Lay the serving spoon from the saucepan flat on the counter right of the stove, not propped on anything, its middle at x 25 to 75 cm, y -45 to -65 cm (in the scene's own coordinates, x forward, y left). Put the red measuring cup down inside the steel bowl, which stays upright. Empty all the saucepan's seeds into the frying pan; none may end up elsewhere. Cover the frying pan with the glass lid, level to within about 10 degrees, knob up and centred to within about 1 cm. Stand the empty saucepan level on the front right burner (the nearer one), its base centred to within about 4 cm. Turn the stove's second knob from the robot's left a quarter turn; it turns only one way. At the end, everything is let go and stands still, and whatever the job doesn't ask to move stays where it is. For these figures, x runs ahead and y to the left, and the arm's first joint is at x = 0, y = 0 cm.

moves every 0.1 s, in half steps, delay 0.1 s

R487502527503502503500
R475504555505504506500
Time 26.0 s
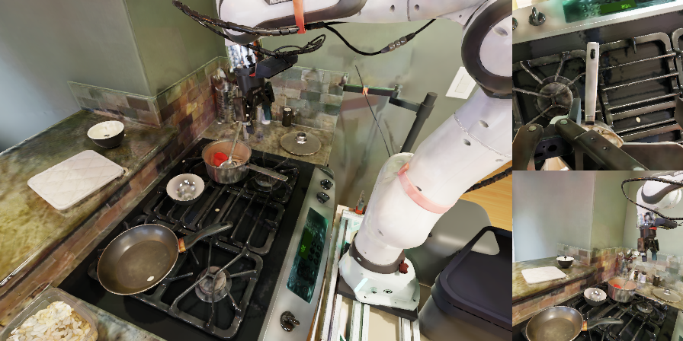C541 R501594400520596483444497417089e584520343

R452506602510508509489
R434508645513510512489
R423508675515510513484
R417510688517510514493
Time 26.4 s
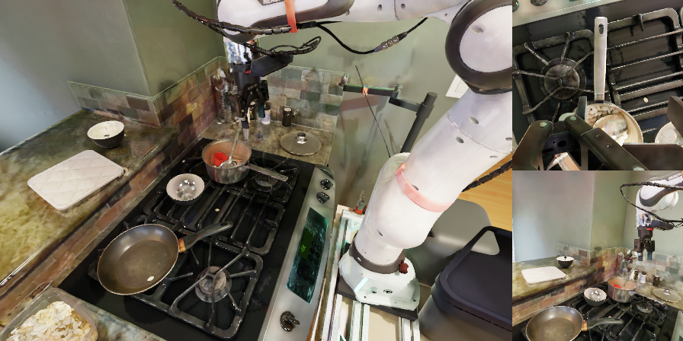C541 R495595412514598486441497419078e579520347

R414510689517510512487
R411510686515510511493
R420506655514508510491
R431502629509506511500
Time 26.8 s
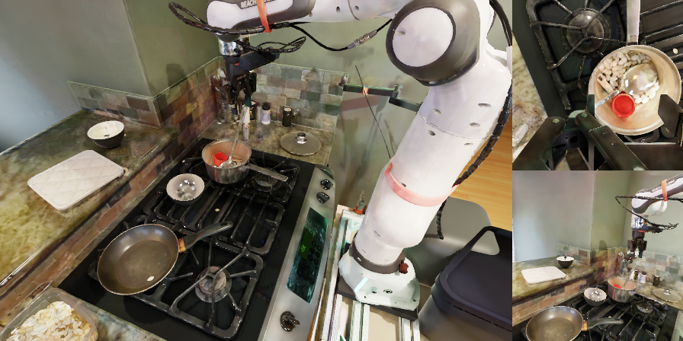C541 R484597437507600494436500423064e566521356

R451498585506504508500
R468492551503502505500
R480490525
R487488515
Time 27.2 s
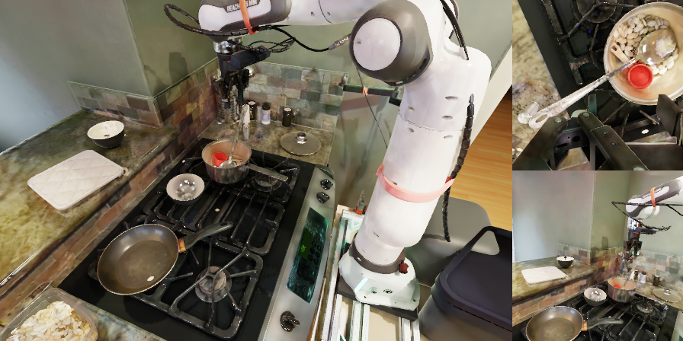C541 R478599449505600498434501425061e558524362

R491490510
R494490506
R496494507
R498498506
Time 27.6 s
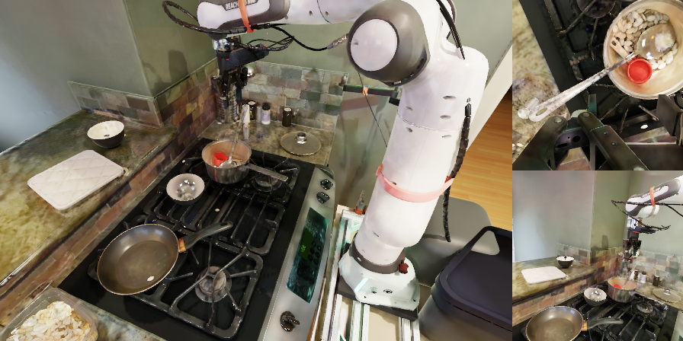C541 R477598450503600498434501425061e557524362

hold
hold
hold
R501500496
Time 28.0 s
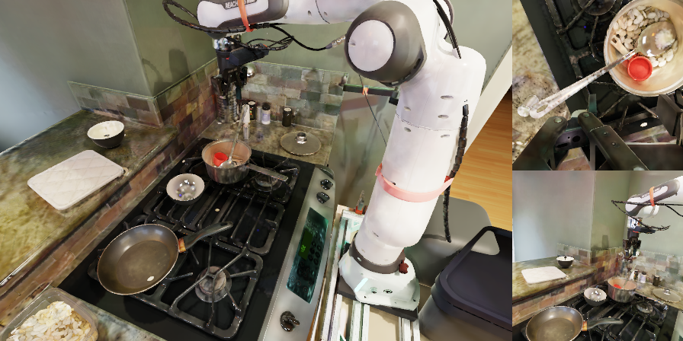C541 R477597451503600498434500425061e557525363

R502498494
R502498494
R501498496
hold
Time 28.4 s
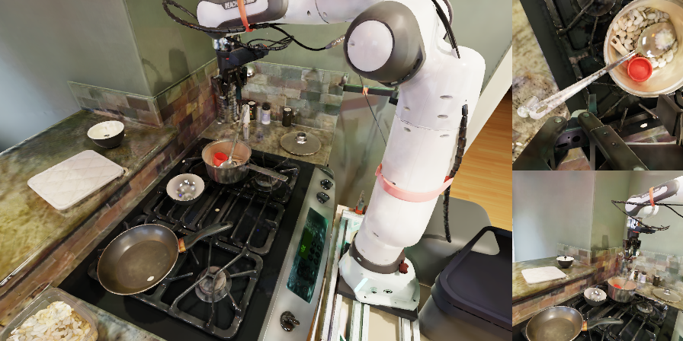C541 R477598451503600497434500425061e556525363

hold
R502512501507514504500
R501526504517530507500
R501542509528550511500
R508556507536560513500
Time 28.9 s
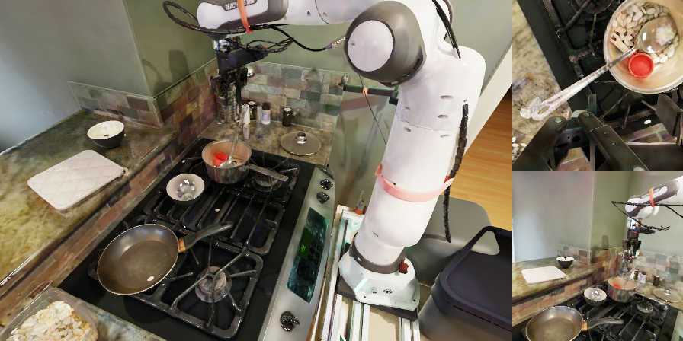C541 R476599452501600500429501430061e557524363

R513562500541566515493
R513560492543568516493
R514560488543568517492
R512558487542568519500
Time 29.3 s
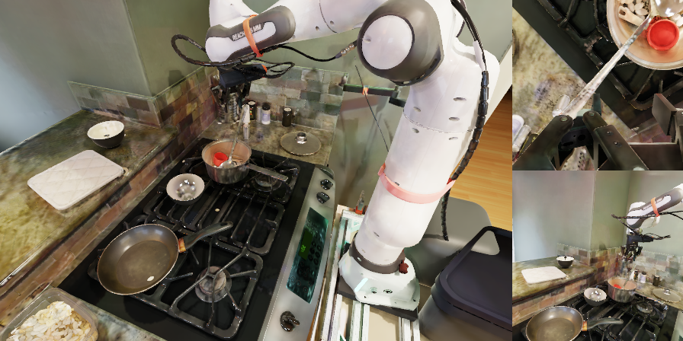C541 R476606456500599515411507454054e560523360

R512556489542568519500
R511556491542568519500
R509556492542566521500
R506556494543566522500
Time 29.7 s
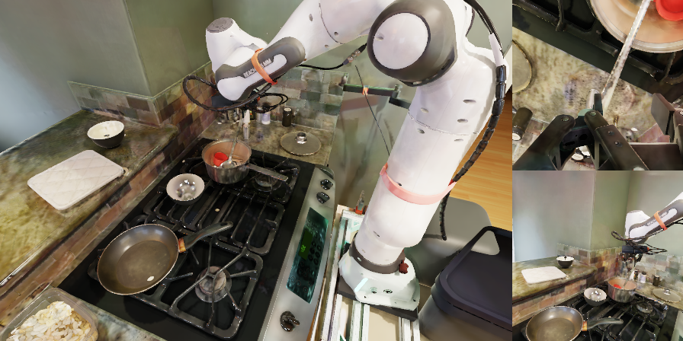C541 R478616457505593537400508495052e562522358

R505566504538556520495
R502578515530546518495
R497578522519526514500
R496574528512512510500
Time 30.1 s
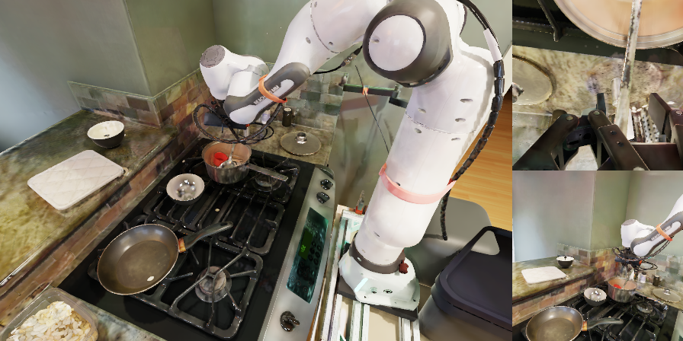C541 R481623458512586550403500523046e560523358

R493550521506504508500
R494528513505500506500
R490510505505496506500
R487500502505496506500
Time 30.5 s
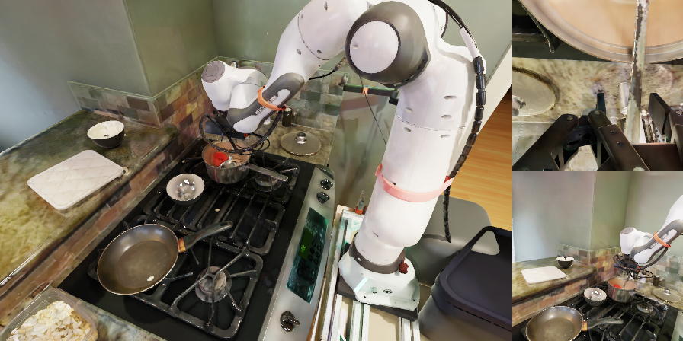C541 R482632462514584552405498530046e555525362

R485500500505496506500
R488502498505496506500
R490504497503496505500
R495506494
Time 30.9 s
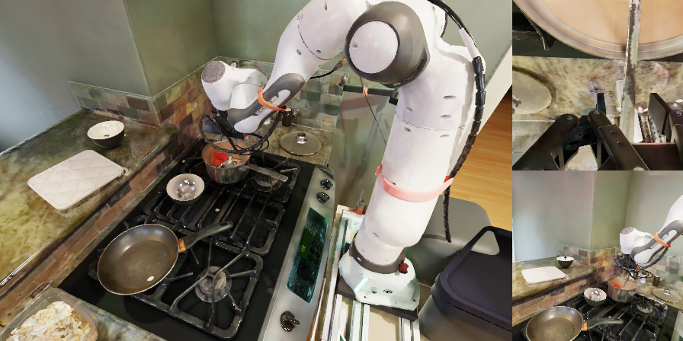C541 R480632462512584553404496529046e555525362

R500506494
R504506495
R505502497
R504500499
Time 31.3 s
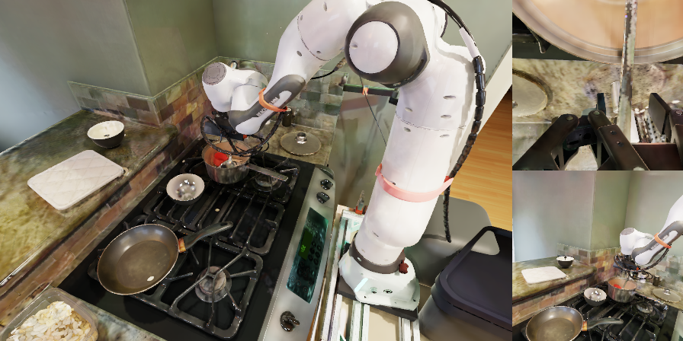C541 R480633462511584554404495528046e555525362

R504498501
R502496501
hold
hold
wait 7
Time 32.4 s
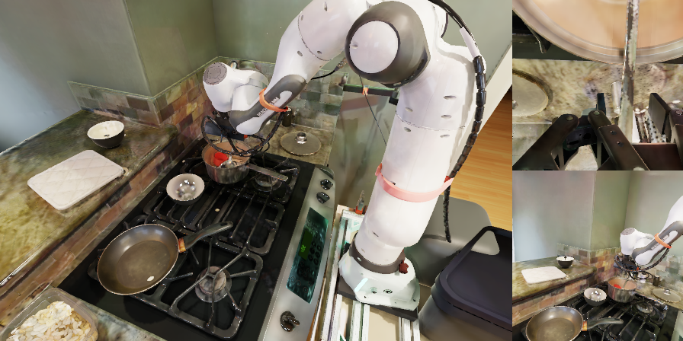C541 R480632462511584554404494528046e555525362

hold
hold
hold
R503502499501500498460
R503502499501500498460
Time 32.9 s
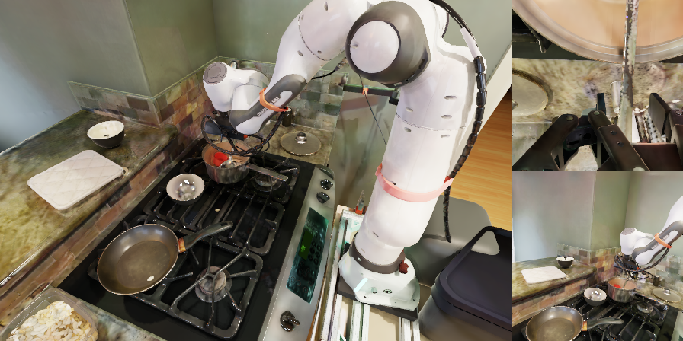C541 R480632462511584554404494528046e556525362

R501502498501500498460
R501500498501500498465
R501500498500500500474
R501500498500500500484
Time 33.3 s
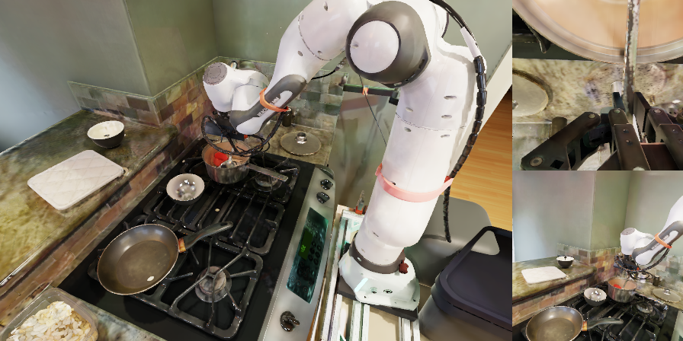C541 R480632462511584554404494528017e556525362

R501500498500500500489
R501500498500500500489
R501500498500500500489
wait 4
R503476505489500503490
R504454514479500506490
R510434535462504515490
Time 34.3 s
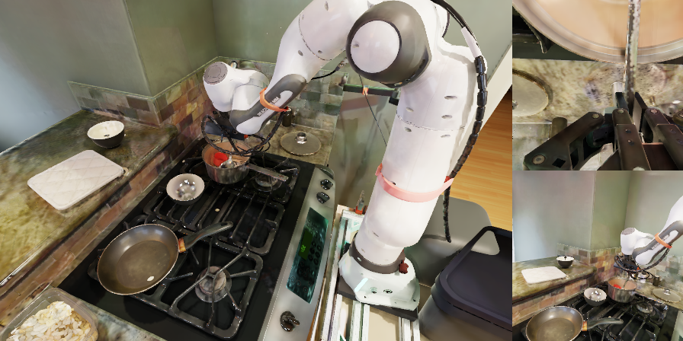C541 R480632462510585552404494528012e556524362

R518418558450510520490
R523430582442518526490
R522448597439522529490
R523484614447534530490
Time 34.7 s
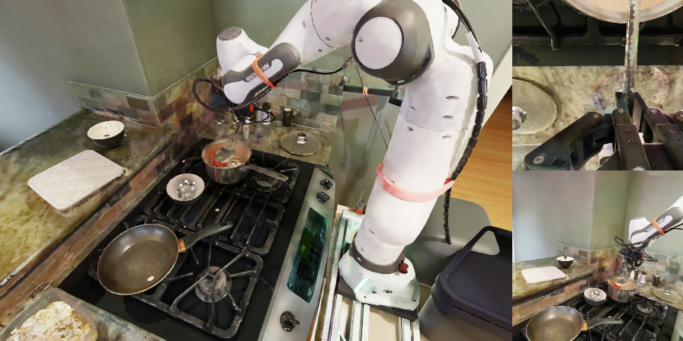C541 R485622467503596529407492536012e558524363

R521514628456546526490
R526546634471558518490
R528564632484568512490
R531570629491574508490
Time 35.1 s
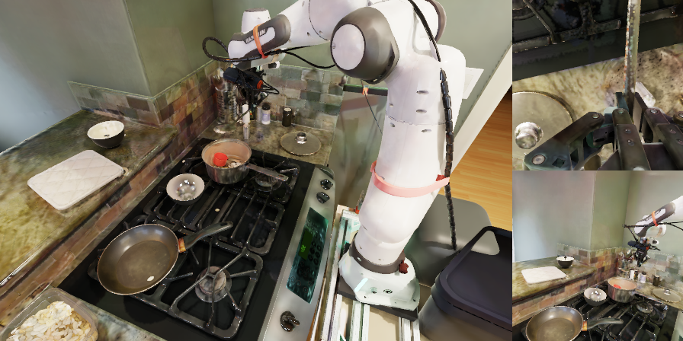C541 R493619480494599511417489555012e556528371

R533568623496578507490
R535562624498580508490
R539558629500582508490
R542560634502582507490
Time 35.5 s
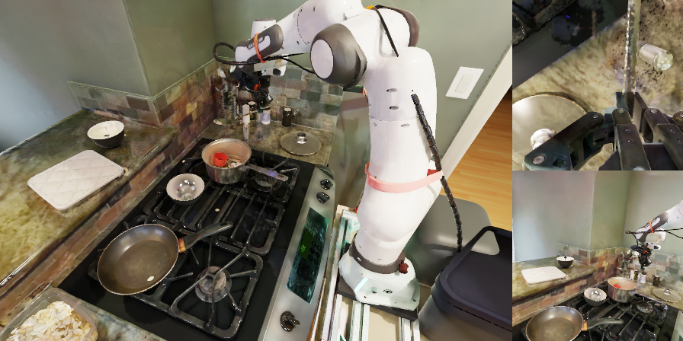C541 R501629495496599509442490581012e550534382

R543562637502582507490
R534588634502576507490
R527612630502570507490
R504644610501550504490
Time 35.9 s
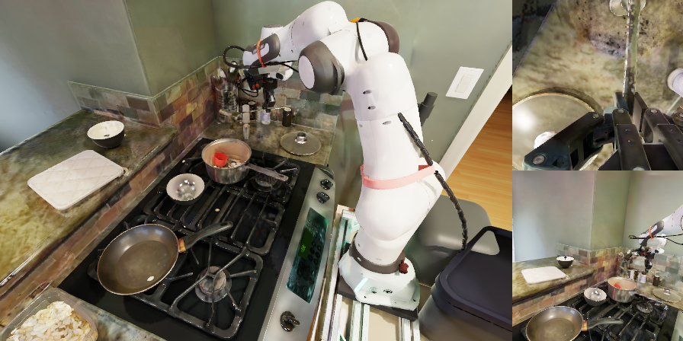C541 R511636510498599511479488597012e547543391

R485666596501530503490
R472656575503516503490
R469638559503510503490
R471606546503506505490
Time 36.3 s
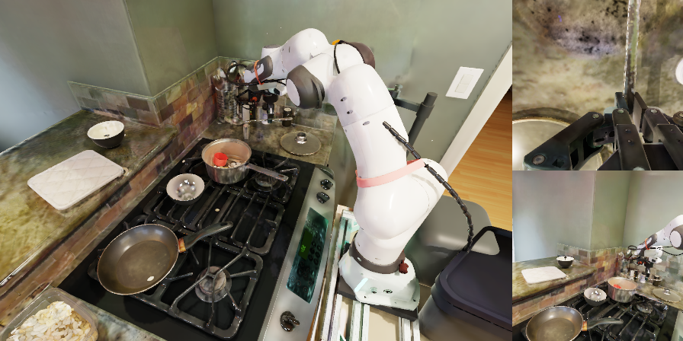C541 R514658521501599511497489599012e542558403

R476578538504506508490
R479548533503504509490
R483528528503504509490
R484516524501504509490
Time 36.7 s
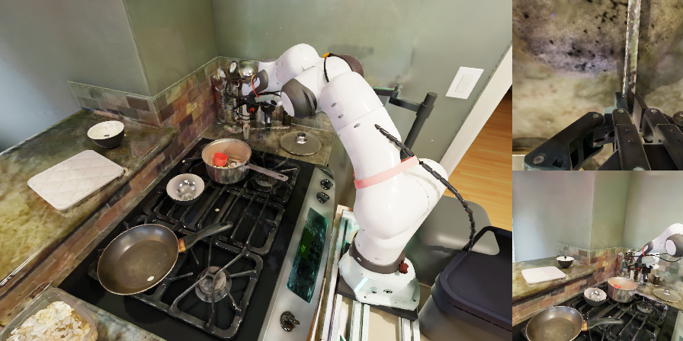C541 R512669523502599511498489599012e539565406

R485512522501504509490
R483512520501504509490
R484516518501504509490
R489516515500504506490
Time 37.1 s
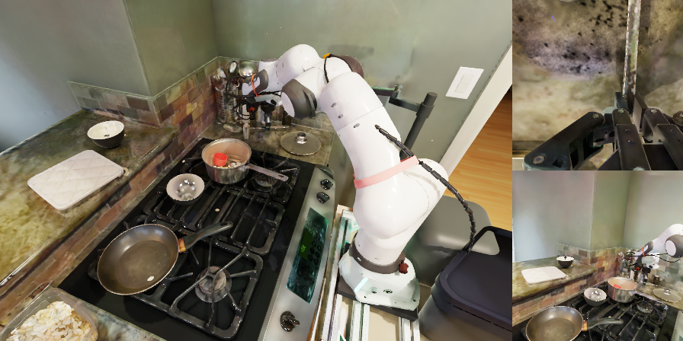C541 R511669524500599512499488599012e540566407

R494514513
R495508509
R496502505
R496498501
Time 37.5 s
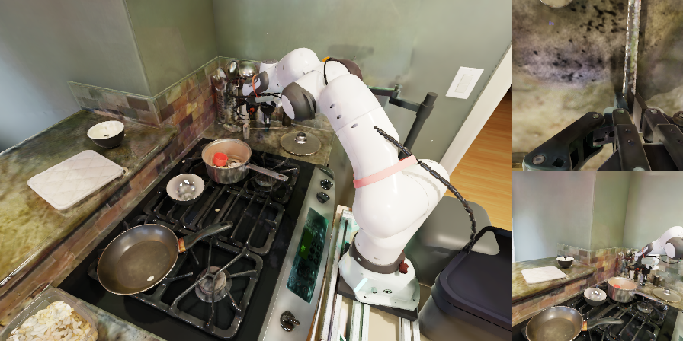C541 R511671526498599512500488599012e540569408

R499496497
R501496496
R502498494
R502498494
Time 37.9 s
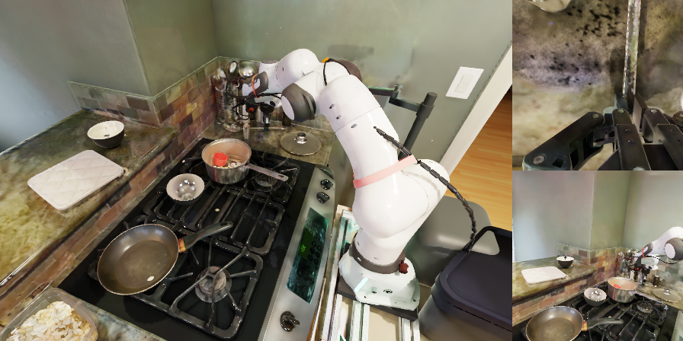C541 R510671527498599512500488599012e540569409

R502498494
R502498494
R502498494
R502498494
R502498494
R502498494
R502498494
R502498494
R504498495
R504498495
R504498495
R503496497
R503496497
R503496499
hold
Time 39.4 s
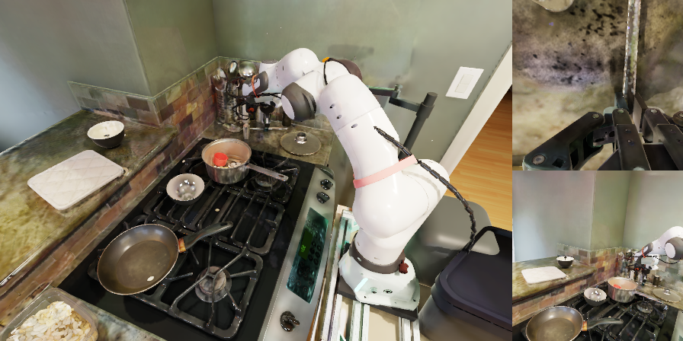C541 R510671526498599512501488599012e540569408

hold
hold
hold
hold
R499502502501500498514
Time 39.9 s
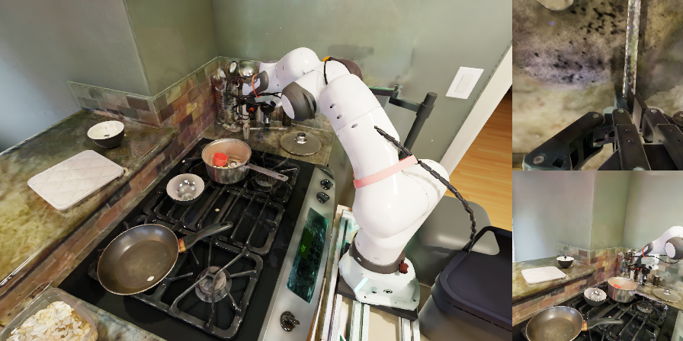C541 R510671526498599512501488599012e540568408

R499502502501500498513
R499502502501500498513
R499502502500500500505
hold
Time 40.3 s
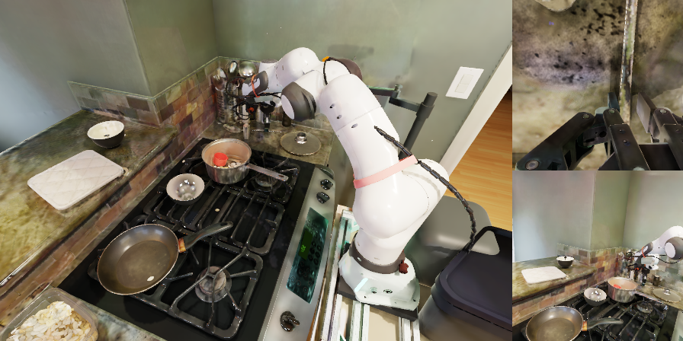C541 R510671526498599512501488599025e540568408

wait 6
R503476499500498500500
R503448497
R505402485501470498500
R506362468499442496500
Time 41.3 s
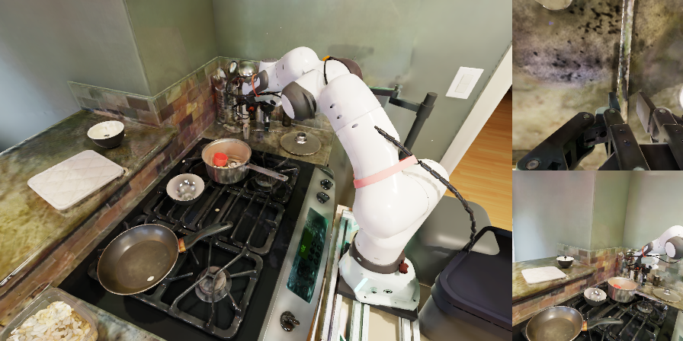C541 R511668527498599513499487599024e540567407

R503342449498414493500
R502338432495398494500
R489358409494388494500
R477380392494382494500
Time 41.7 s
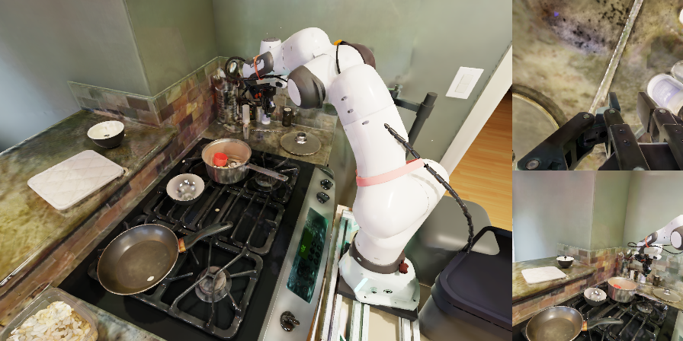C541 R511650525498599514468487594024e543558403

R460412372494380492500
R446436358494380492500
R434452348494380492500
R430458342497380491500
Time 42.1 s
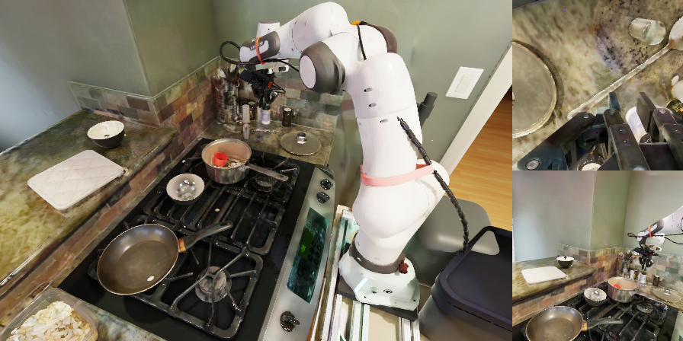C541 R504633510495599509418491556024e548543393

R428460340497380491500
R432458341499380491500
R436458342499380491500
R439458345500380492500
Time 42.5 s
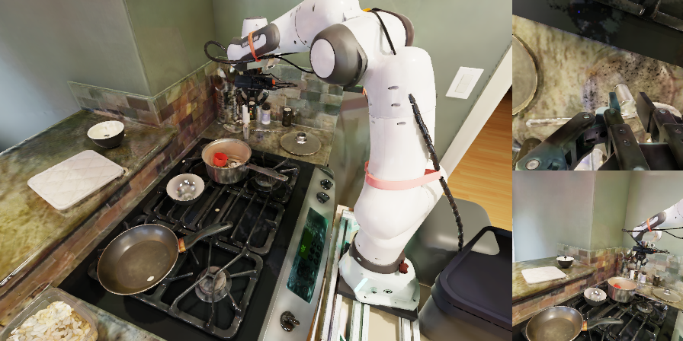C541 R491627489496600505400496501024e550535382

R441464348500380494500
R442472348500380494500
R444482349502380494500
R444490349501382496500
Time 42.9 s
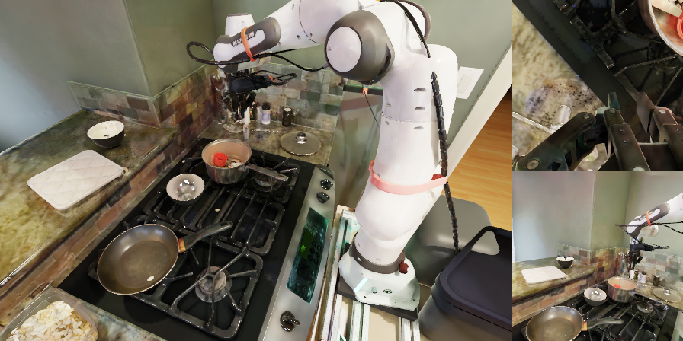C541 R479622467497600502417498445024e553529373

R446498349503382499505
R447502354502384501505
R458504380504402501505
R464502405503420503500
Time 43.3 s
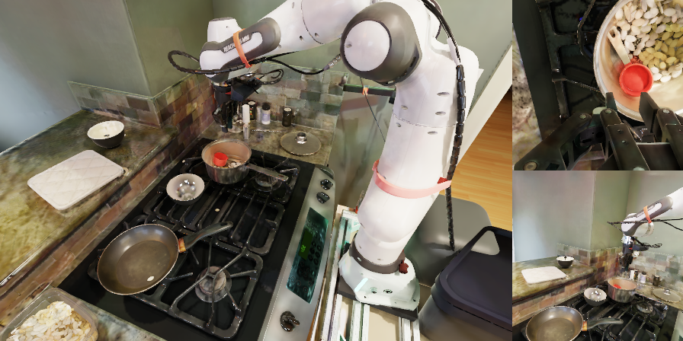C541 R470623445498600499460498408029e555526365

R481500446505448506500
R490498478505470506500
R497496497505484506500
R497494503505490506500
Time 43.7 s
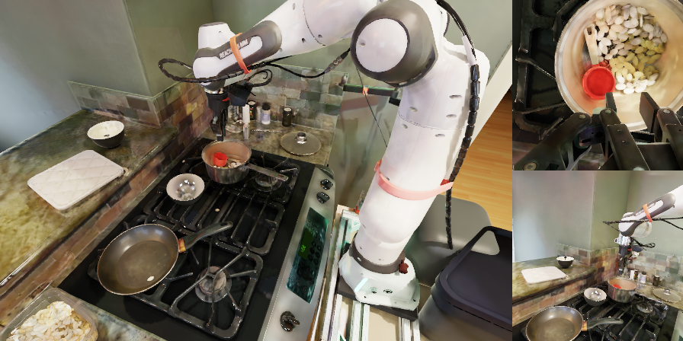C541 R467623435499600498484498401030e556524361

R496494505505494506500
R496494505505494506500
R497494503503496505500
R499496502
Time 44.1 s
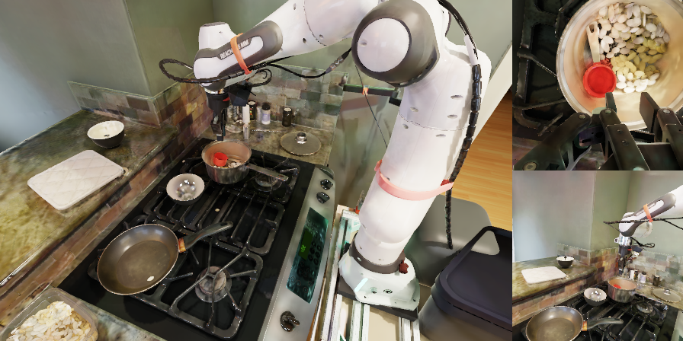C541 R466623435498600500487499401030e557524361

hold
hold
hold
hold
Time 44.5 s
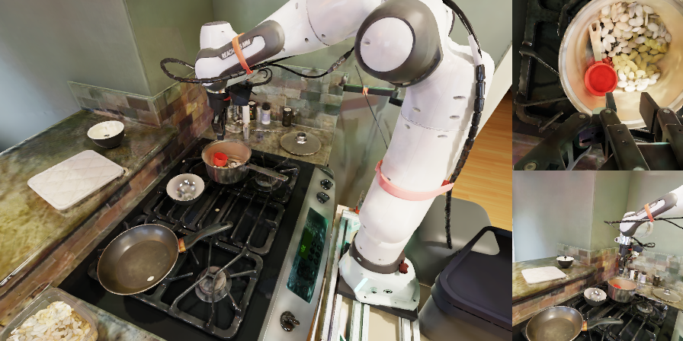C541 R467622436497600501488500401030e558524360

hold
hold
R496530501500492515500
R496558501500484527500
R497600501500476540500
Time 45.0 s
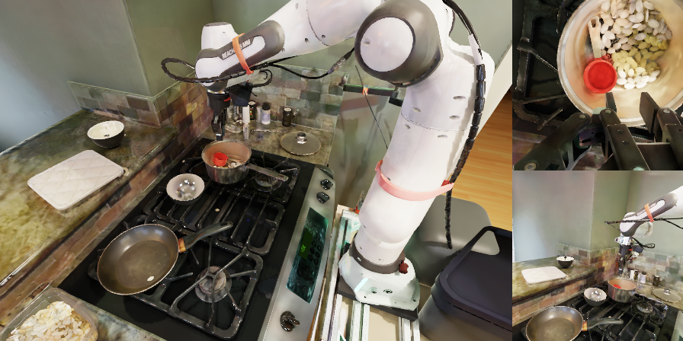C541 R465624436493600500490499401030e558524360

R504628499503472545500
R503628499503480532500
R497620497503488516500
R484596499503494505500
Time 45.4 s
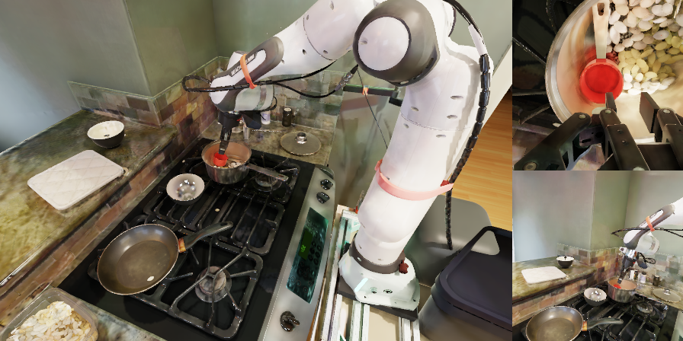C541 R466640436472596498501499400030e557524362

R469576499
R467548498
R471528497
R476514497
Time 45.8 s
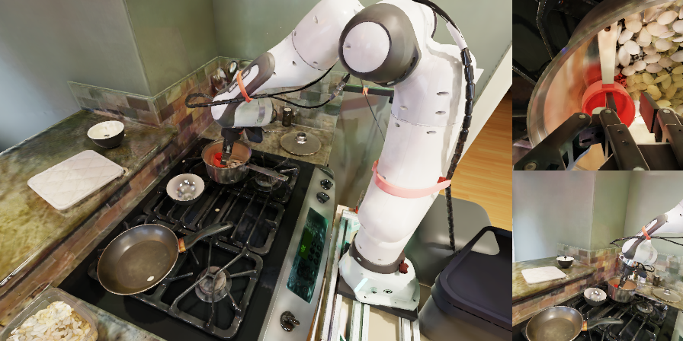C541 R465651436471596499502500400030e553526365

R477506499
R479502500
R483504501
R489504501
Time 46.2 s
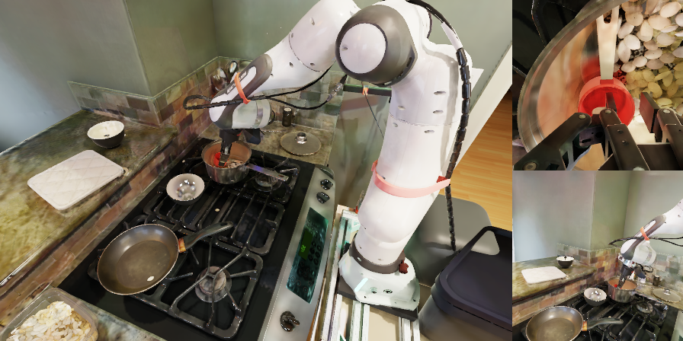C541 R463652436471596499503500400030e552527366

R496504501
hold
hold
R504498499
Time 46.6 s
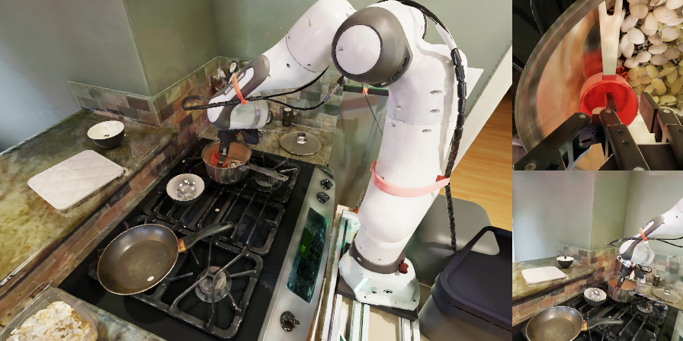C541 R462652436471596499503500400030e551527367

R504498499
R504498499
R504498499
R504498499
R504498499
R504498499
R504498499
R504498499
R504498499
R504498499
R503498499
R503498497
R503498497
R503498497
R503498497500500500470
R503498497500500500470
R503498497500500500472
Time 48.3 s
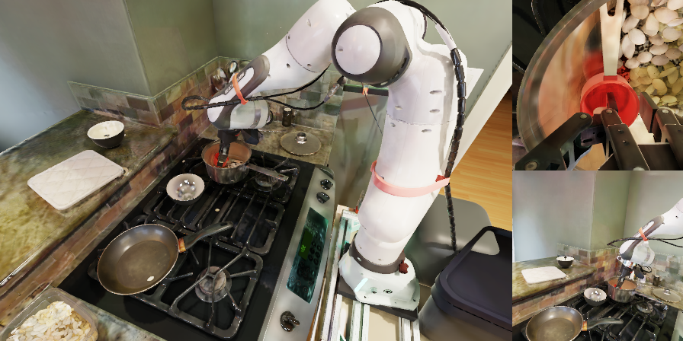C541 R462652436471596499503500400024e551527367

R503498497500500500482
R503498497500500500491
R503502497500500500495
R503502499500500500495
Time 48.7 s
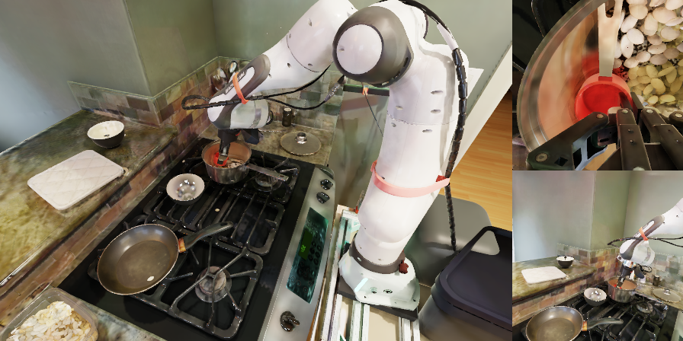C541 R462652436471596499503500400006e552527367

R500500500500500500495
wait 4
R495474496
R492448491
R489398488
R487358488
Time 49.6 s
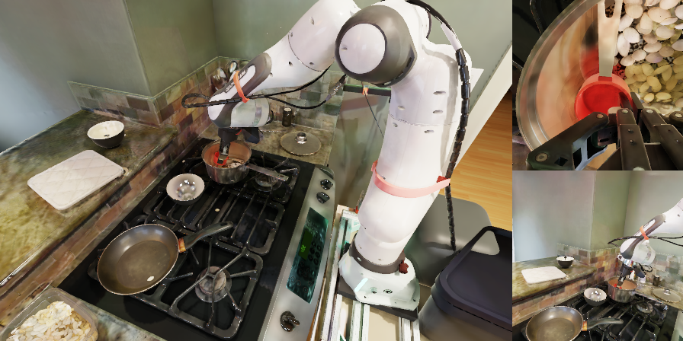C541 R462649435471596498504499400006e553526365

R479338475500506492495
R472336462501512484495
R452390426502524467495
R427444398500534452495
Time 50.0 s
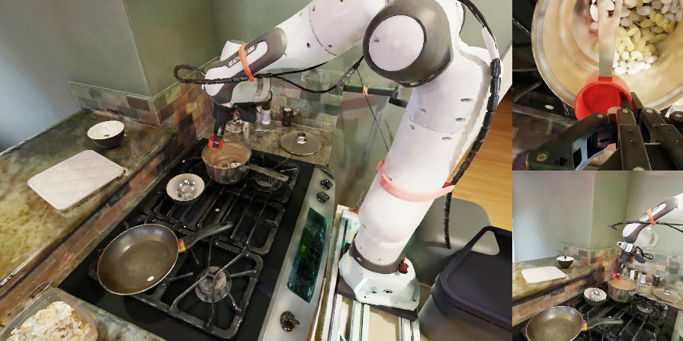C541 R460627430474597498502498400006e560523358

R408494379501542442495
R394520377501546437495
R386532387503548436495
R382534401503550436495
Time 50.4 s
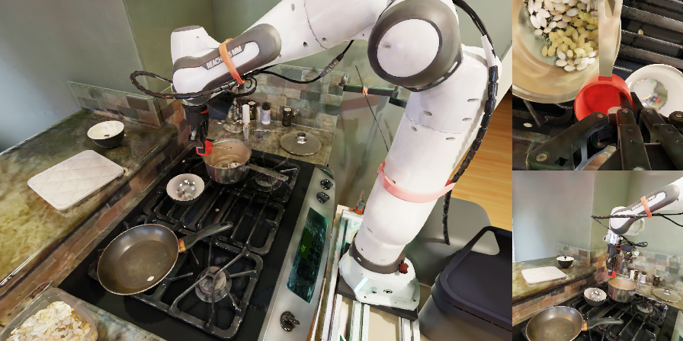C541 R452621408502600499484499401006e555524356

R393534427505544445495
R403532449503536455495
R426528483505524470495
R446522506505516483495
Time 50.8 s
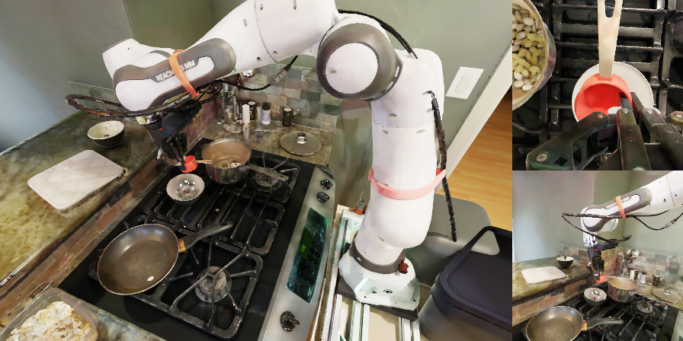C541 R442623393526597496468504405006e538532361

R462514520507510492495
R475508521508508496495
R480506517507506498495
R483508516507506498495
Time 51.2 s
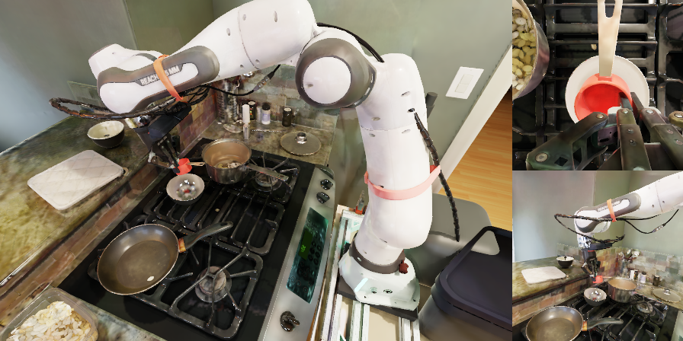C541 R438625392531595494464506407006e530537363

R484510512505504497495
R487510508
R491508503
R494504500
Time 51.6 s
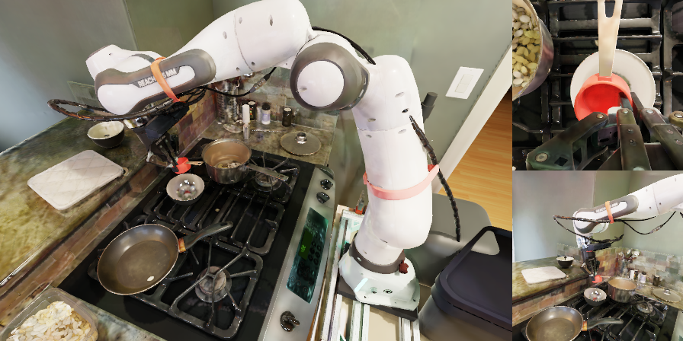C541 R436625394532595495461509408006e528539364

hold
R503494499
R504494499
R506496500
